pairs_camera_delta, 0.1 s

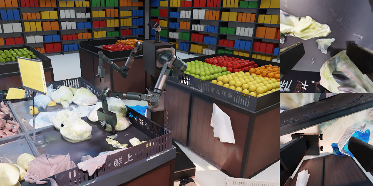R -391 -115 2535, -2 93 36, -32 -35 88, 80. L -225 265 1801, 7 87 49, -79 -25 56, 80. Base. Camera 950, 0 -94 -34

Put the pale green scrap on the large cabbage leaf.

R: position x=+0 y=+0 z=+0 | L: position x=+15 y=+38 z=+32 rotation rx=+3.0 ry=-4.5 rz=-7.1 | base forward=+0 left=+0 turn_left=+0.0
